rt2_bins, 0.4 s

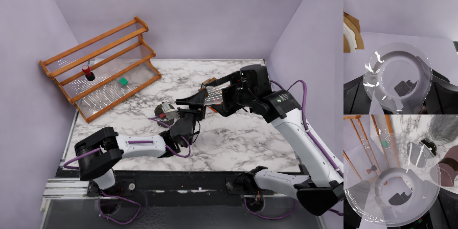R 291 -123 286, 66 35 -67, -60 -29 -75, 89. L 288 -84 277, 97 -24 9, -4 20 98, 69. Camera -112 44 852, 49 -1 -87, -1 -100 0

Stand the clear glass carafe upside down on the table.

0 128 128 127 128 128 129 144 128 128 128 128 128 128 174
